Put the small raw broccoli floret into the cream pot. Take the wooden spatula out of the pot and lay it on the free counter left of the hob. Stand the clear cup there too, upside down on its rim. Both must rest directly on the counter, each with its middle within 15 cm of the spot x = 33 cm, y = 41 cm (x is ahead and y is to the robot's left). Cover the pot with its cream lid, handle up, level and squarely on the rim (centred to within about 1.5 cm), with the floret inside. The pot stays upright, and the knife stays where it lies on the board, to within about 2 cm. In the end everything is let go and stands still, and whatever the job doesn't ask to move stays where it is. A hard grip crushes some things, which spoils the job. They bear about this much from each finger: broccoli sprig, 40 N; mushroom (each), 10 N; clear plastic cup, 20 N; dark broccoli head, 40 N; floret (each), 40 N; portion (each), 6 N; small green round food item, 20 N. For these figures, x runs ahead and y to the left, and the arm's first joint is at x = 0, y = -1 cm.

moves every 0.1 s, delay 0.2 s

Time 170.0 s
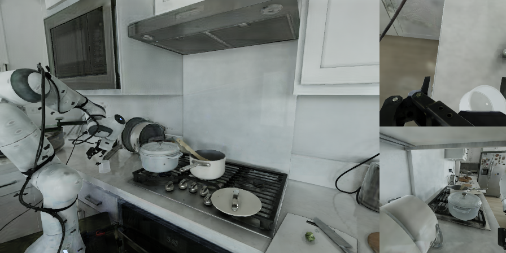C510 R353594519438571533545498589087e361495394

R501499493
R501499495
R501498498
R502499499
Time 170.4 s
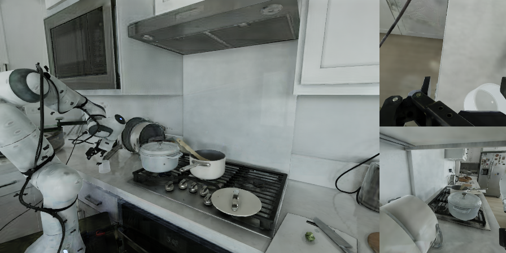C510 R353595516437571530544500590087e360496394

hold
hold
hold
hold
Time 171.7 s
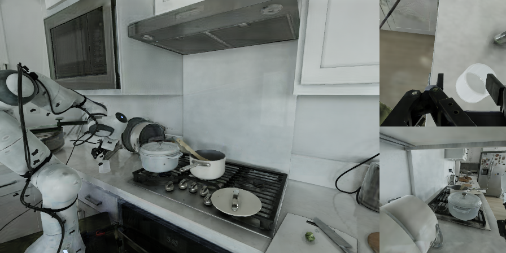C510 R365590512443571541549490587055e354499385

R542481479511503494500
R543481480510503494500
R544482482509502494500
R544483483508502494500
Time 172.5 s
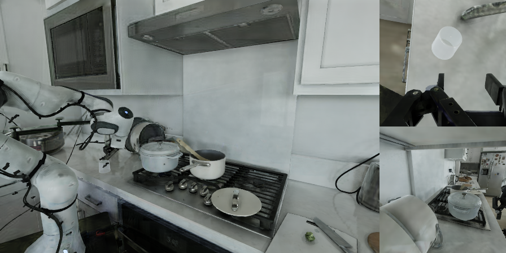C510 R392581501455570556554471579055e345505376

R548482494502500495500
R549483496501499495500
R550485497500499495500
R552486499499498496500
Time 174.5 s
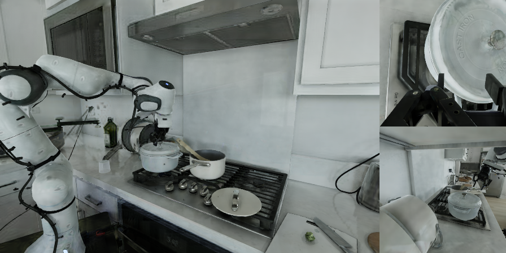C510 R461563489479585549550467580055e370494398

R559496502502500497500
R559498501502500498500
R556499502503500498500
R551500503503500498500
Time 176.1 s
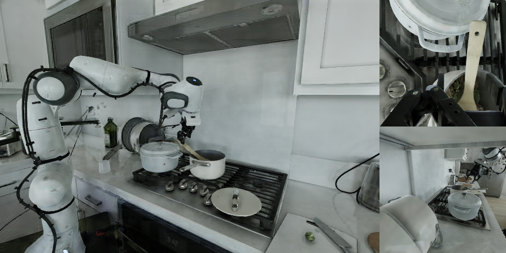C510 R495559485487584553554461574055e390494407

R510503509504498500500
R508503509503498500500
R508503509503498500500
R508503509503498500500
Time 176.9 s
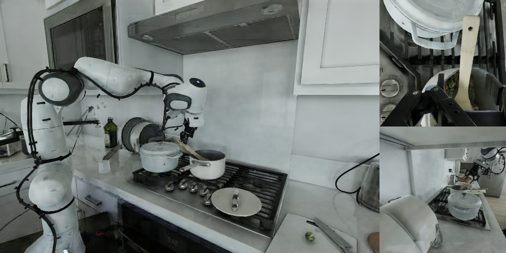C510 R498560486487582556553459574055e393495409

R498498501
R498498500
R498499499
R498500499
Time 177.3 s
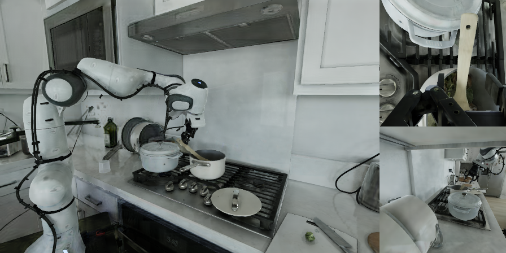C510 R499560487486582556553459574055e395495409

R498500499
R498500499
R498500499
R498500499
R498500499
R498500499
R498500499
R498500499
R498501499
R498501499
R499501499
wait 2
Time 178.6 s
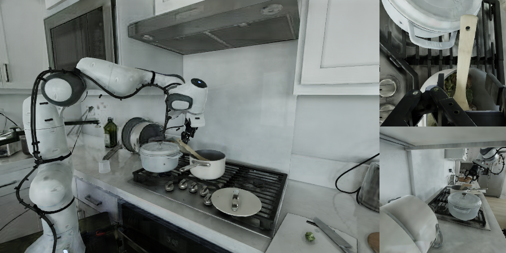C510 R499560487486582556553458574055e394495409

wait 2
R496508512
R492515524501499500500
R489520533
R492525537
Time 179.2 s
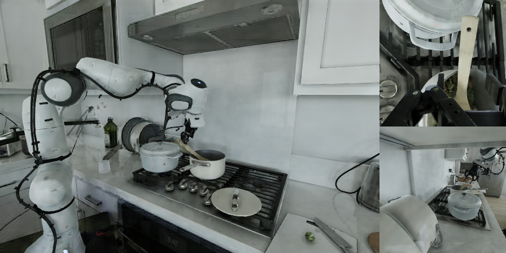C510 R497561488485582555553459575055e394495409

R495528535
R500526528
R503523521
R505518516
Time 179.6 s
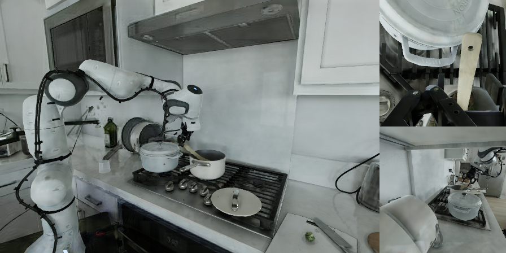C510 R492568498484582555552459575055e394495411

R506513514
R507509512
R507507511
R507505509502500498460
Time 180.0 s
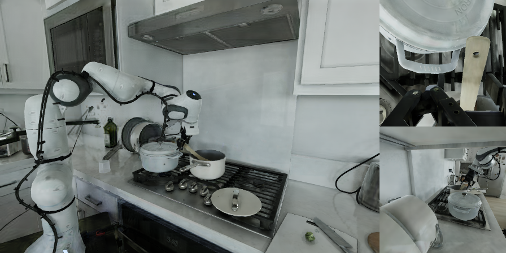C510 R492572500484582555552460575055e395495412

R507504508502500498460
R507503508502500498460
R507503508502500499460
R507503508502500499467
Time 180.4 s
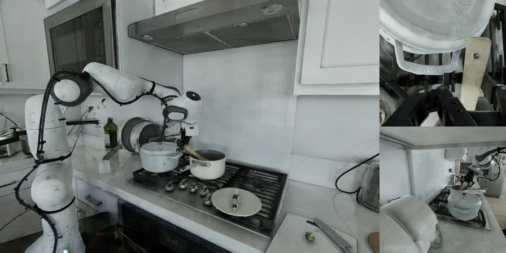C510 R492573500484582555552460575034e395496412

R506503506502500499475
R505503504501499499476
R504502502501499499476
R502500501500499500476
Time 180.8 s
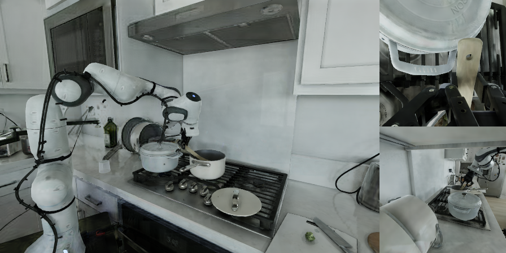C510 R493573502486581556553458574024e396496413

hold
hold
hold
hold
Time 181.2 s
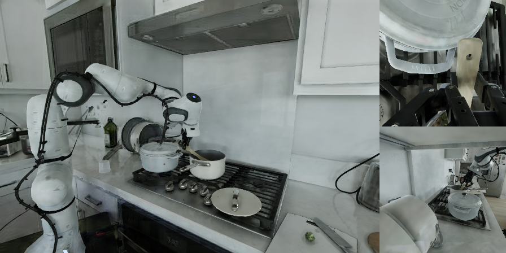C510 R494574503486581557552457574024e396496413

R492487501
R485476502
R480468503
R477464501
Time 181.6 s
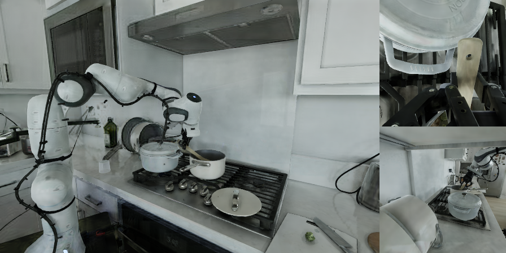C510 R493573504485581557551457574024e396496413

R476463499
R477465497
R483476494
R488486492497502500490
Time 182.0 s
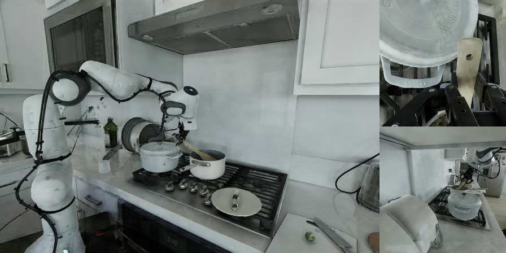C510 R488563507485580558551456574024e393495412

R493495491497502500490
R495499491497502500490
R495500491497502501490
R495500491497502501490
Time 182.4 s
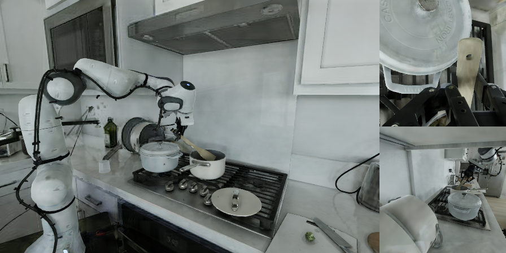C510 R486559507485580558551456574024e390494410

R495499492
R496499494
R497499495
R498500497
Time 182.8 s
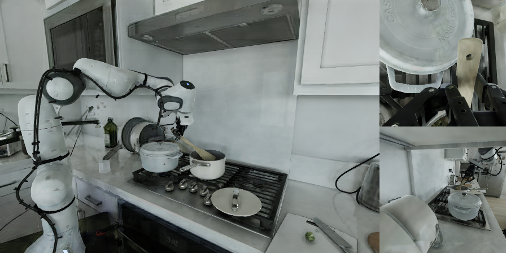C510 R485559505485581557552458574024e389494410

R499501498
hold
hold
hold
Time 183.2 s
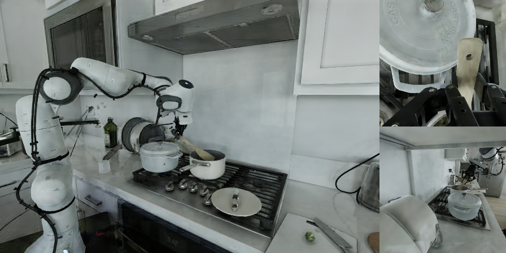C510 R485559504485581556553458574024e388494409

hold
R501500502
R501500502
R501500502
R501500502
R501500502
R501500502
R501500502
R501500502
R501500502
R501500502
R496494489497495495490
R490489476494491491490
R485483464492488488490
R479478456491487486490
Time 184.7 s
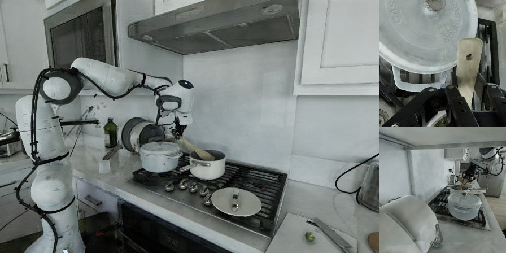C510 R485559503486583554549458577024e387494408

R477477452491487486490
R475479449490487486490
R473482449490486486490
R472485450490486485490
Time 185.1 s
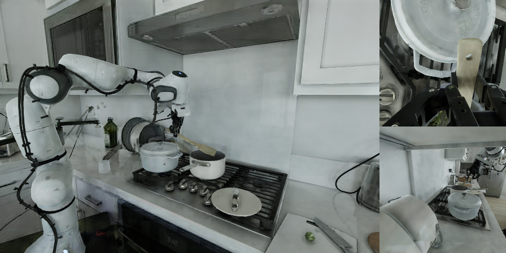C510 R480552492492589545532460586024e379493404

R470487452490485485490
R467489453489485485490
R463491455489485486490
R460492458489485486490
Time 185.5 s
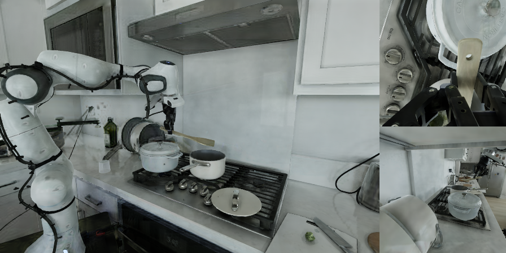C510 R473547479499594535514466593024e368494398

R457495462490485486490
R454497466490484487490
R451500471491485488490
R449503476492485489490
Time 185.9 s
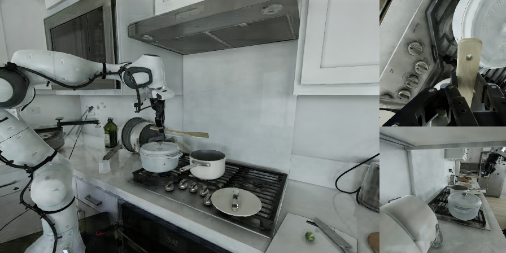C510 R463543469506596526495474597024e355497392

R448505479492485489490
R448508483492486490490
R447509486493487491490
R448511489494487492490
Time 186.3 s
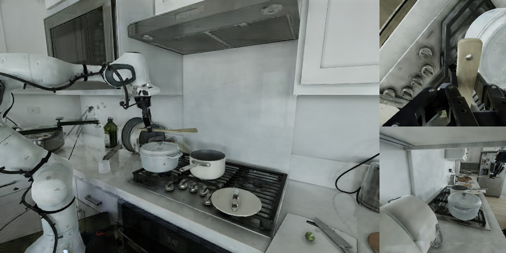C510 R449543465512597520479482596024e343503385

R449512493494488493490
R451514495494489494490
R452514497495489494490
R453515499495490495490
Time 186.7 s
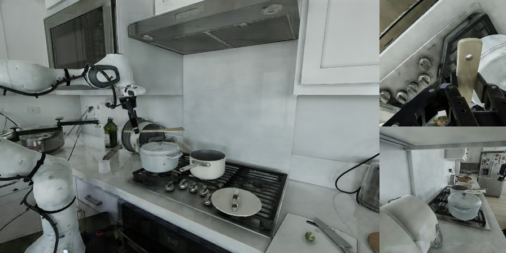C510 R433545464514597517467488594024e335511378

R453516502496491496490
R453516504496491497490
R452517507497492498490
R451517509498492499490
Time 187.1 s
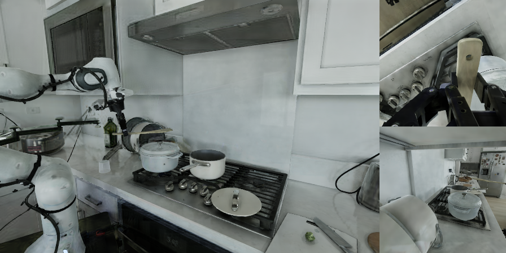C510 R419548465516598514456495590024e330517371

R451517510498493499490
R451517510499494499490
R451517510499494499490
R452517510499494500490
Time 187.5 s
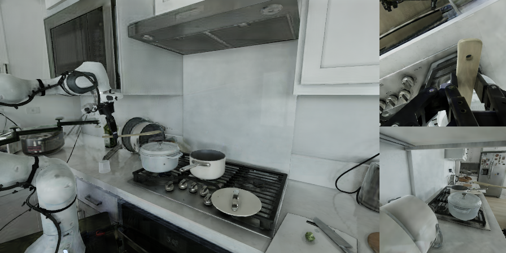C510 R407552468516598512449498586024e329521366

R452516509498494500490
R452516510498494500490
R452516510498494500490
R453518512498494500490
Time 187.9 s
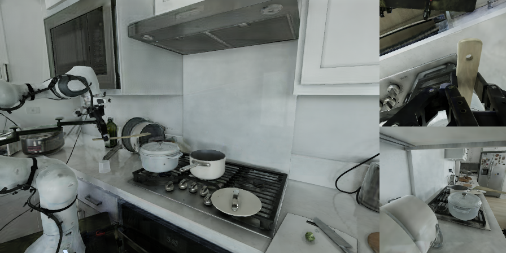C510 R392557471516598511441500581024e329525361

R454520513498493500490
R456521513498493500490
R461526517498493500490
R465530522499493500490
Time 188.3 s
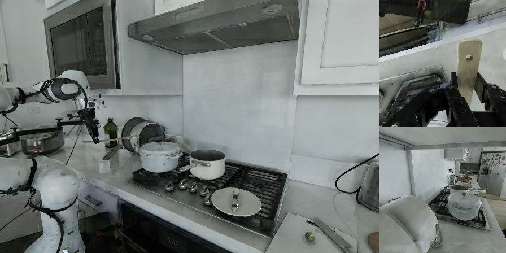C510 R378561475515598510434503575024e330526359

R470533527499492500490
R481537532500492501490
R490540535500493501490e502481519
R497542536500493502490e503478524
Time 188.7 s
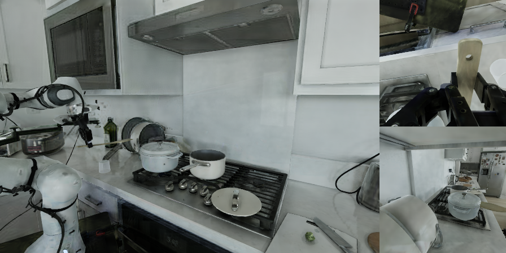C510 R368569480516598509428505569024e331525359

R506542536500493502490
R514541535501493502490
R520540535501494503490
R523539534501494503490
